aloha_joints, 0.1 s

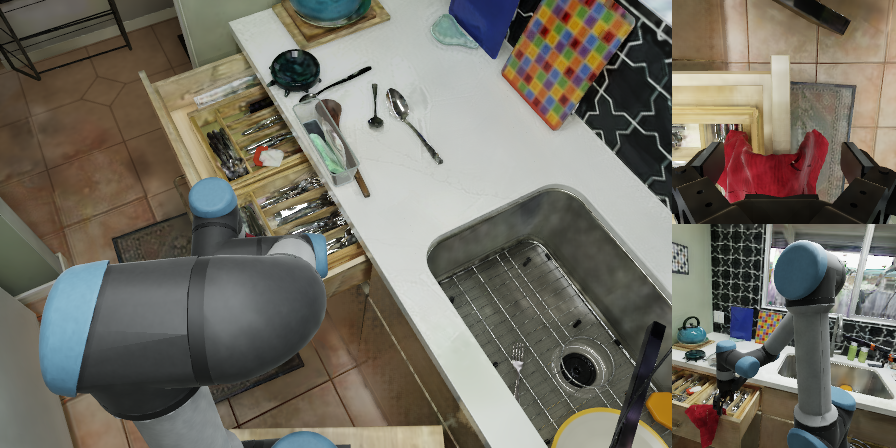R joints -177 -77 132 -145 -90 157, 411 156 11, 0 0 -100, -44 90 0, 85. Camera -91 -41 1058, 51 -1 -86, -2 -100 0
[-3.091, -1.342, 2.309, -2.532, -1.569, 2.738, 1.00]

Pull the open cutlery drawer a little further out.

[-3.091, -1.342, 2.310, -2.532, -1.568, 2.738, 0.98]
